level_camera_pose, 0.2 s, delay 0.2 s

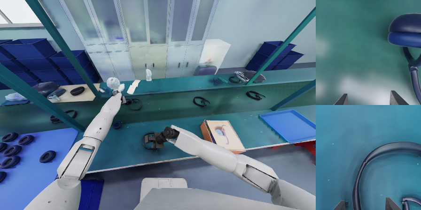R -46 674 203, -58 82 -6, -14 -3 99, 34. L -367 644 576, -27 85 45, 88 3 48, 35. Base. Camera 775, 0 76 65, 100 1 0
R489669301442582494486497599034 L408661394473585545588503548035 B500500500

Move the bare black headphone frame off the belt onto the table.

R489668300443582494485497599034 L408661394473585545588503548036
